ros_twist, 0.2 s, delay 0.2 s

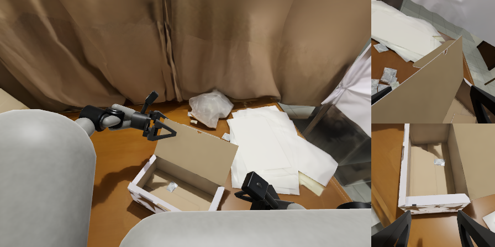R 236 -64 190, 41 67 -62, 85 -53 0, 52. L 486 104 206, -6 -95 -30, -87 -10 48, 90. Base. Camera 62 58 667, 70 0 -72, -1 -100 -1

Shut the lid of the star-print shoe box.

right_twist: {linear: {x: 0.000, y: 0.000, z: 0.000}, angular: {x: 0.00, y: 0.00, z: 0.00}}
right_gripper: {position: 0.053}
left_twist: {linear: {x: -0.098, y: 0.060, z: 0.037}, angular: {x: 0.07, y: -0.35, z: -0.07}}
left_gripper: {position: 0.090}
cmd_vel: {linear: {x: 0.000, y: 0.000}, angular: {z: 0.00}}
